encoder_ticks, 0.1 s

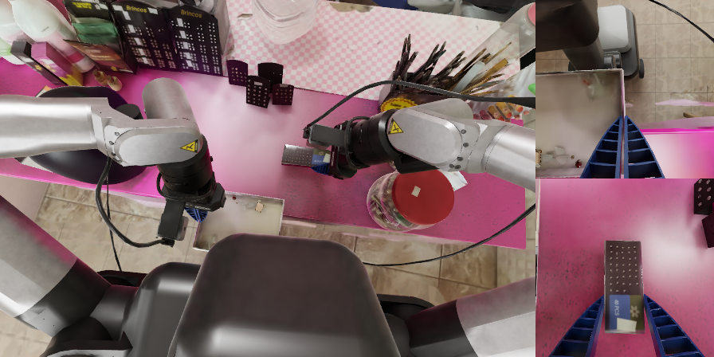R joints 37 -148 -37 -118 29 -34 27, 338 -117 52, 5 46 -89, 100 -8 1, 47. L joints 52 150 72 -123 -41 -76 33, 174 144 80, -43 1 -90, 7 100 -2, 3. Camera 134 -11 718, 21 2 -98, 8 -100 0
2464,367,1623,701,2378,1665,2355,47,2640,3757,2862,643,1587,1188,2424,3

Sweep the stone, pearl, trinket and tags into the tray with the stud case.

2464,367,1623,701,2378,1665,2355,36,2653,3772,2803,777,1543,1177,2540,0
